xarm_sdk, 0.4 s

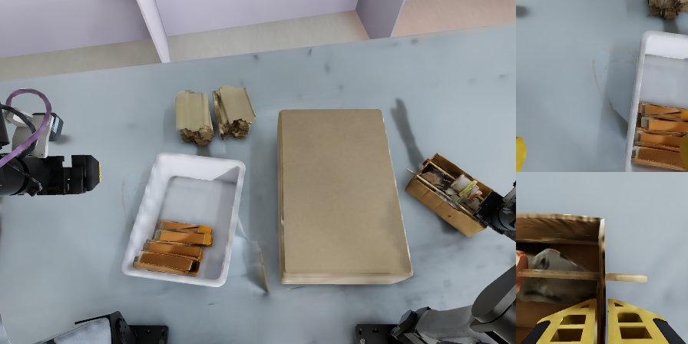R 271 -560 76, 32 -31 -89, -68 -74 1, 3. L 276 356 317, 48 1 -88, 1 -100 0, 93. Camera 3 -1 858, 45 1 -89, 0 -100 -1
right.set_servo_cartesian([271.2, -559.6, 76.1, 179.3, -26.7, -42.2])
right.set_gripper_position(27)
left.set_servo_cartesian([275.9, 356.0, 317.2, 180.0, -28.7, 0.8])
left.set_gripper_position(850)

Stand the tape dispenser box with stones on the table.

right.set_servo_cartesian([263.0, -555.3, 64.1, 179.5, -24.4, -43.0])
right.set_gripper_position(0)
